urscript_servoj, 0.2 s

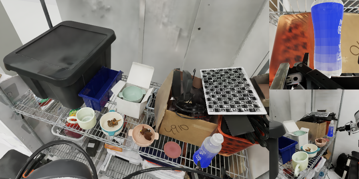R joints -49 63 -10 -78 103 112 -137, 589 -538 122, 93 18 -31, -19 98 1, 88. Camera 228 -346 800, 66 27 -70, 40 -92 2
servoj([-0.8617, 1.0912, -0.1831, -1.3576, 1.7974, 1.9622, -2.3923])
rq_move(0)

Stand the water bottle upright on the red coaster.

servoj([-0.8502, 1.1107, -0.1768, -1.3255, 1.8004, 1.9820, -2.3783])
